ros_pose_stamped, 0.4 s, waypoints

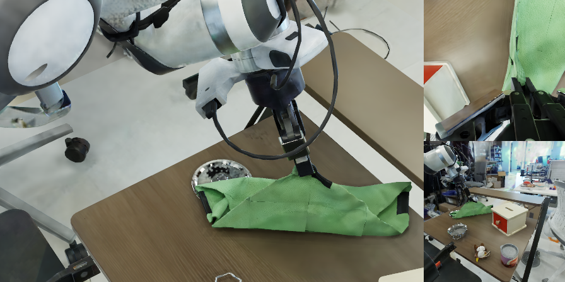R 679 110 115, 11 -45 -89, 52 79 -33, 9. Camera 204 -396 854, 38 59 -71, 84 -54 0
pose: {position: {x: 0.6787, y: 0.1099, z: 0.1147}, orientation: {x: 0.249, y: 0.939, z: -0.208, w: 0.115}}
gripper: {position: 0.0090}

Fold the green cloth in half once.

pose: {position: {x: 0.6774, y: 0.1097, z: 0.1146}, orientation: {x: 0.250, y: 0.939, z: -0.204, w: 0.116}}
gripper: {position: 0.0000}
